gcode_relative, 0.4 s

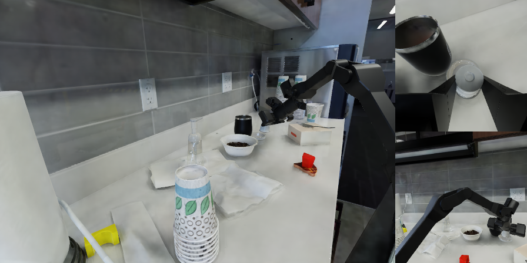R 515 -320 77, 74 -8 -66, -19 -98 -8, 31. Camera 48 534 342, 71 -64 -29, -68 -74 -5

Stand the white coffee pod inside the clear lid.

G91 G1 X22.7 Y-0.3 Z-6.9 A0.0 B0.0 C0.2 S24.8
